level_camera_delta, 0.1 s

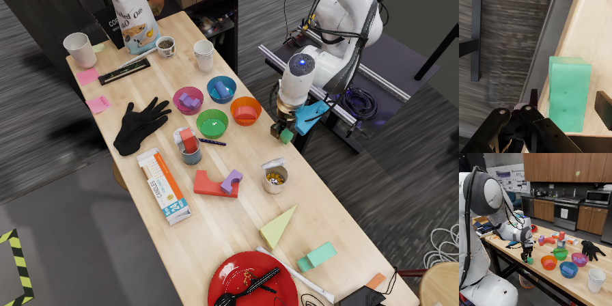R 189 928 571, 0 100 0, -69 0 -73, 62. Camera 962, -1 89 46, 100 1 0

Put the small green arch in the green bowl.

R499509496501500499496
